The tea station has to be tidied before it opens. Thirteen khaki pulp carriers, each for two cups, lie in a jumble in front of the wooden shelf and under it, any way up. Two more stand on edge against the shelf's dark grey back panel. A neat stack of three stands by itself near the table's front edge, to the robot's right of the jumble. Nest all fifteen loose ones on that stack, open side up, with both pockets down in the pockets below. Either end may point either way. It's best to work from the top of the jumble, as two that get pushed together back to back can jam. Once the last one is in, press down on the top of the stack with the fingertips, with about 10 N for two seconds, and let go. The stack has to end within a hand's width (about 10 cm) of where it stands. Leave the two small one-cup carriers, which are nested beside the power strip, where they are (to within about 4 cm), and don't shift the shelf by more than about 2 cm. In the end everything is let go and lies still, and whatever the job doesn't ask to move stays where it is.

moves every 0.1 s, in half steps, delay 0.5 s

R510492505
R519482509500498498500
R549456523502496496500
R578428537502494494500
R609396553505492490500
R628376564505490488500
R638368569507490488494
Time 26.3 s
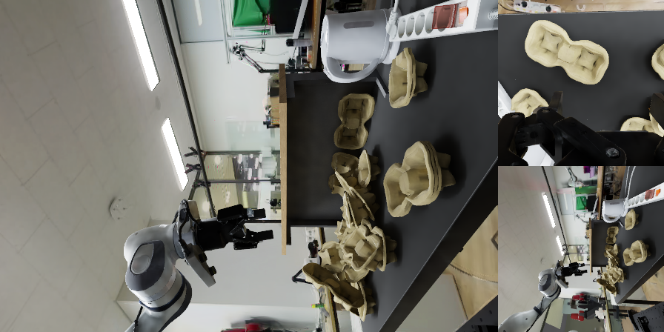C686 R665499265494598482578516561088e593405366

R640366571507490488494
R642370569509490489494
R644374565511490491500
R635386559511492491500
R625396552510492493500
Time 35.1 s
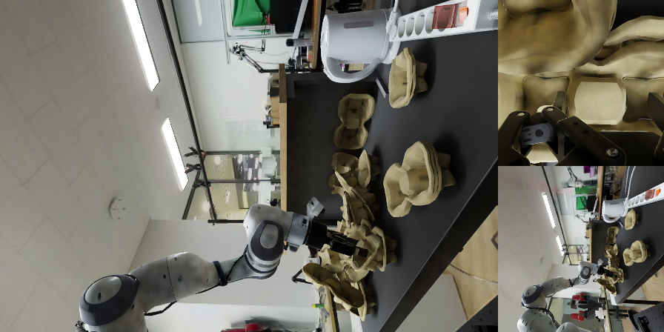C686 R718563288503596528401500512082e651414317

R498498500502500500460
R498498502502500502460
R498500502500500502460
R498498502
R496498502
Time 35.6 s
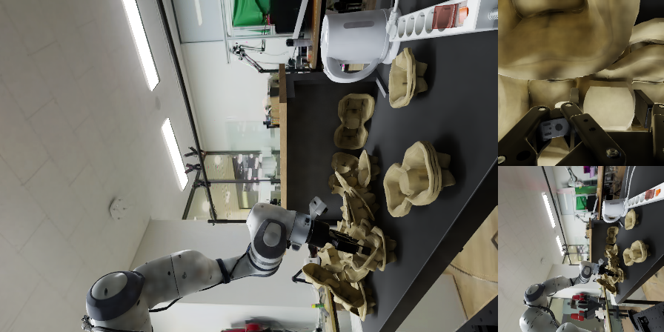C686 R720565288503596529401500512057e653415316

R496498502
R496498502
R494490506
R489480511
R479452523
R468426534
R456394537498506502490
R442374536496512504490
R423348513491536513490
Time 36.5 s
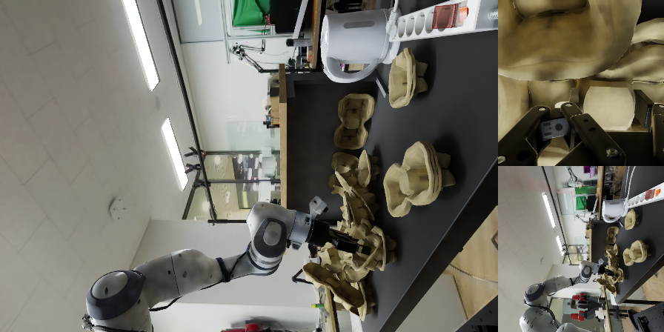C686 R719565288503595530401500512057e651414316

R408334490489556519490
R390322459488586527490
R378318440488608533490
R370338428488622535490
R369362423490626535490
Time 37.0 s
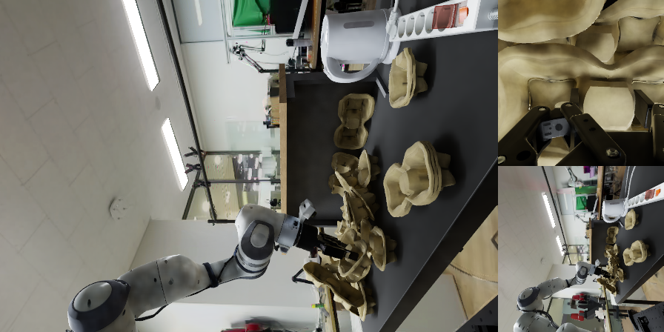C686 R716551292503595531402497517057e642408321

R371404424490628535490
R375436424492630538490
R379476424493630540490
R383504422495630540490
R385540420497630542490
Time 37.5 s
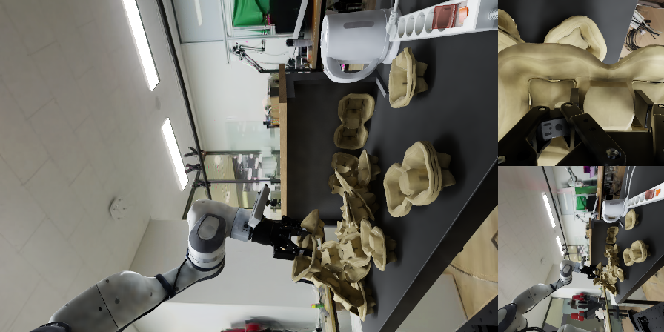C686 R696518278501597525442480579057e618400332

R385566418499628544490
R385608416503628546490
R389640413503628548490
R401662411503618548490
R409672414503606546490
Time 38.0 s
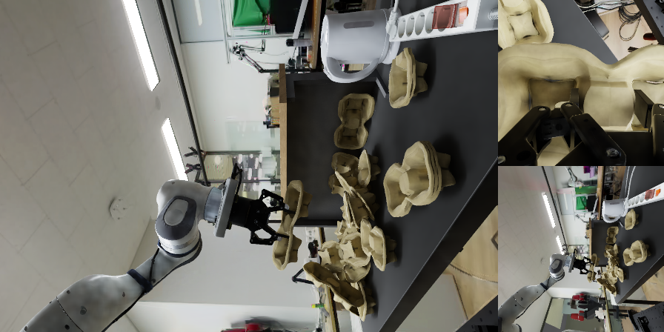C686 R674514264498597525527476593057e613399333

R434642430502580538490
R458610441500558530490
R483562459497534518490
R500524472495518510490
R507500480494510504490
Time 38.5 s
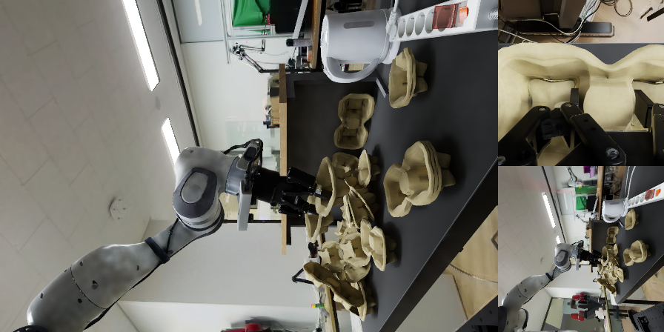C686 R654539251494594534589490545057e620403319

R507490486492506499490
R507490490494506500490
R504492494494504500490
R504492494494504500490
R504492498
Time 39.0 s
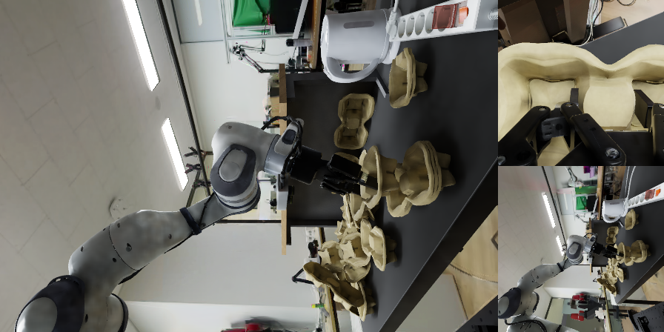C686 R650551246490592537596499528057e628408306

R502494502
R500496504
R500500506
R497502508
R497504508
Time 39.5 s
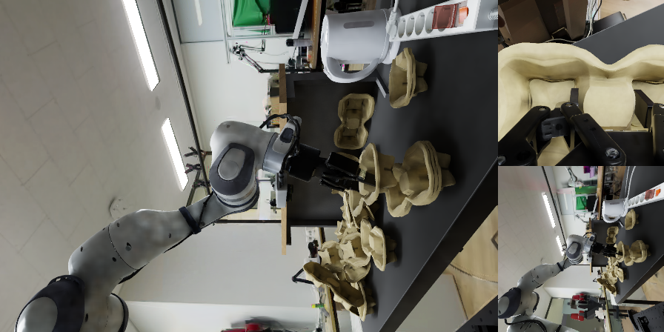C686 R650550244491593535597500526057e628408306

R496502504
R498500502
hold
hold
hold
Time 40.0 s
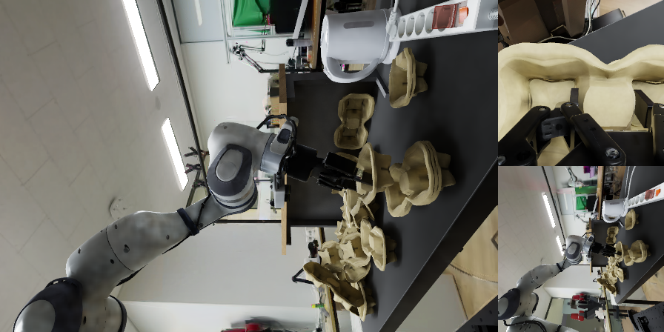C686 R651549245491593534597500526057e627407307

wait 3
R496516498
R494532496
R494554494500498500490
R495572492
R497586492
R499594492
R504588494
R508578495504496496490
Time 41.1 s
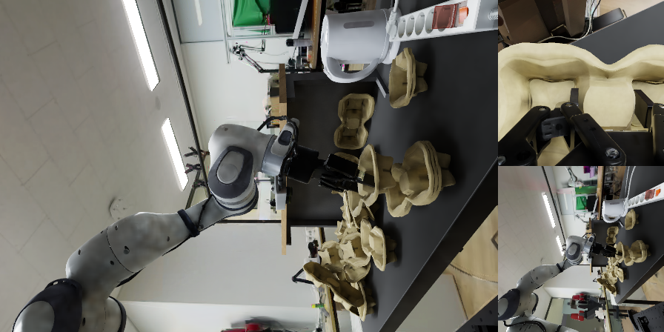C686 R650552245491594533597500526057e628408306

R510564493504498494490
R511552491504498494490
R511540489504498494490
R511534487504498494490
R513528487504498494490
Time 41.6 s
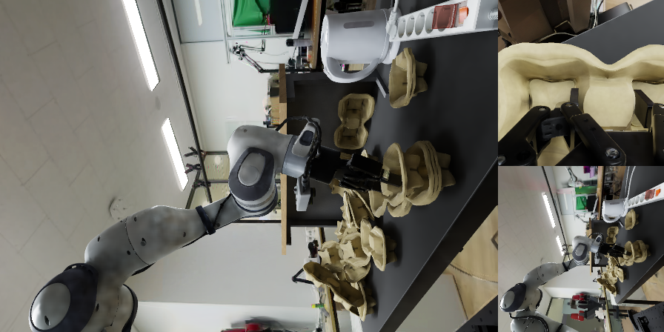C686 R648564245489594532597502526057e632412301

R513524487504498494490
R511522487504498494525
R511524489504498494525
R511522489504498494525
R509522489504500494521
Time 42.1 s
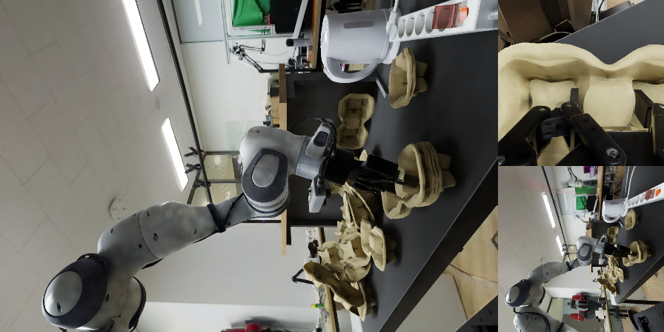C686 R648568246489594532596503526057e634414298

R507518490502500496508
R507516490
R507512492
R507512492
R504512494
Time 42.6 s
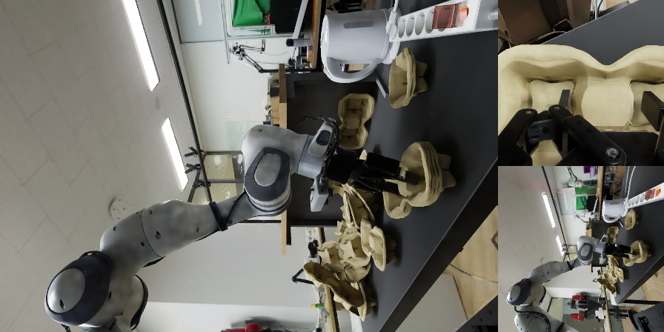C686 R649569245489594533596501527082e634415297

R502510496
R500506498
hold
hold
R502496500
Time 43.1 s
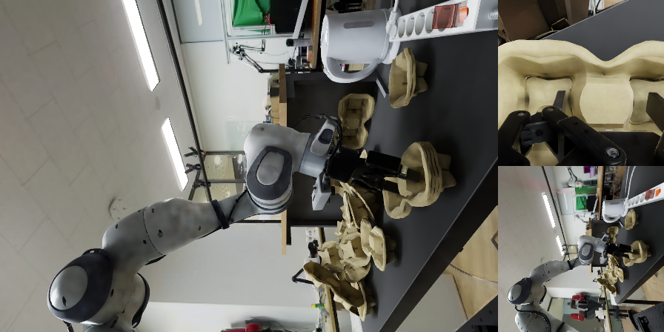C686 R650571244491594533596500527082e635416295

R500496502
R500496502
R500496502
R500496502
R500496502
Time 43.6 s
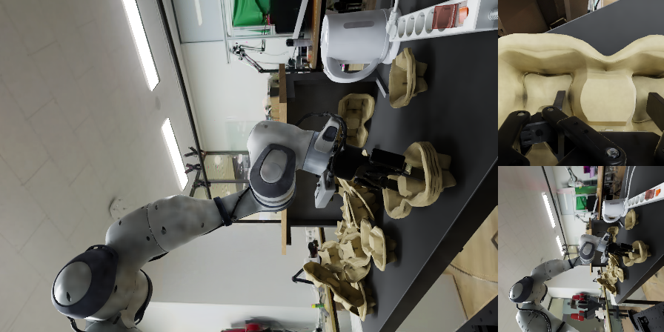C686 R650572244491594534596500527082e635416295

R500496502
R500496502
R500482500
R500470498
R502436494
R502406494
R518396499498500500500
R530396504494500502500
R565416520486502503500
R594436538478504505500
R627450556472504506500
R644456561466504504500
R650456562462506504500
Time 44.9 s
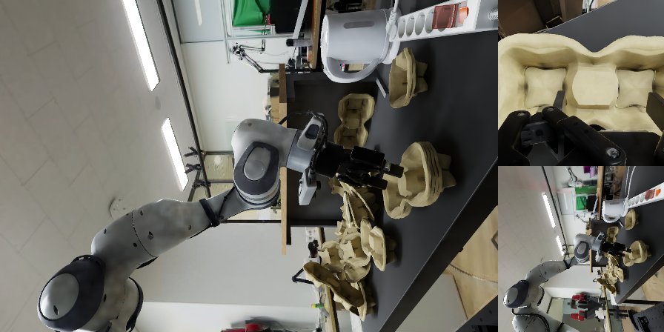C686 R655557241495595532596496526082e632412302

R651452558460506501500
R649450554460508499500
R649450550460508497500
R649452546460508497500
R652452542458508495500
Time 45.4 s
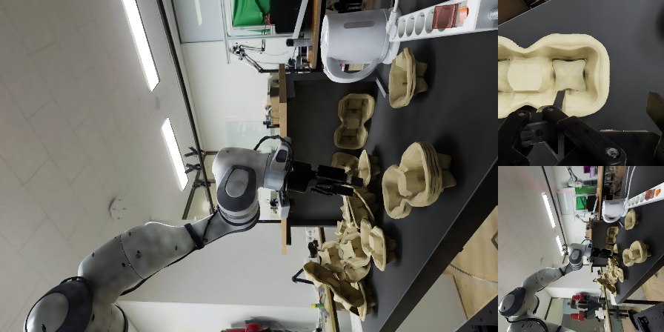C686 R680549248497598517597499524082e632407312

R658452538460506495500
R664452537460506493500
R655458528464506494500
R645470521466508496500
R608486509474506498500
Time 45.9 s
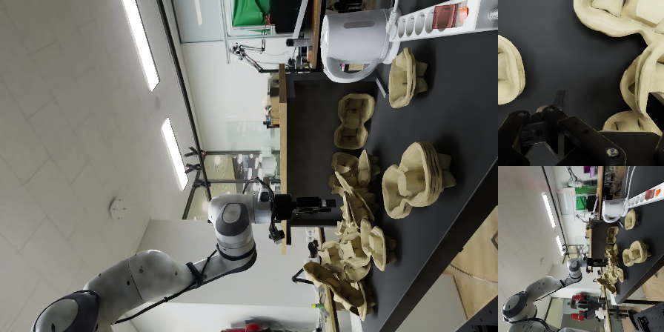C686 R714539260500600490598502519082e636405322

R578496497480506503500
R545504487486504503500
R521506481490504505500
R509506481492504505500
R503504484492502505500
